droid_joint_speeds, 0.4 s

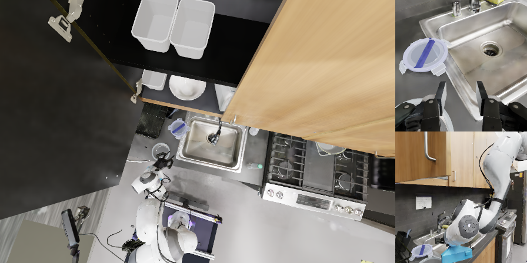R joints 8 1 32 -149 -93 130 146, 459 199 162, 75 -34 -56, -44 -90 -5, 41. Camera 460 -4 1379, 18 5 -98, 27 -96 0

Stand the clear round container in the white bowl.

[0.07, 0.19, 0.03, 0.03, -0.07, -0.14, 0.13, 0.53]
